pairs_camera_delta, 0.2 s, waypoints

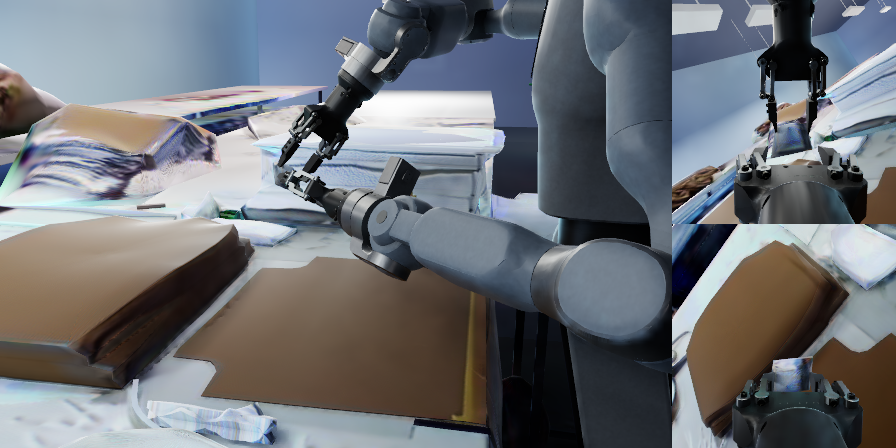R -79 -90 1116, -61 77 17, 66 38 65, 46. L -66 -63 1084, -55 -25 80, 68 42 60, 69. Camera 398, -1 -97 -25

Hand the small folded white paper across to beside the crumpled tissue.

R: grip=-7 | L: position x=-7 y=-1 z=+7 rotation rx=-0.1 ry=-0.1 rz=+0.0 grip=+1
